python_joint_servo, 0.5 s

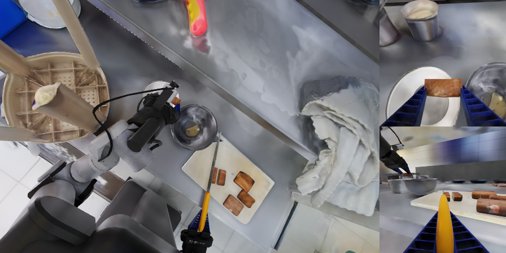R joints 36 -27 41 -87 -13 -68 -105, 151 -122 34, 91 35 21, 36 -93 0, 19. L joints -5 21 -7 -142 3 84 69, 420 224 115, 81 1 -59, 0 -100 -2, 55. Camera 213 147 760, 24 -5 -97, 56 -81 18
right.servo_j([0.636, -0.474, 0.723, -1.511, -0.222, -1.195, -1.837])
right.gripper.move(0.019)
left.servo_j([-0.094, 0.367, -0.127, -2.477, 0.047, 1.472, 1.196])
left.gripper.move(0.055)

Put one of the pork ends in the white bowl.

right.gripper.move(0.000)
left.servo_j([-0.240, 0.387, -0.042, -2.264, 0.116, 1.600, 1.128])
left.gripper.move(0.052)
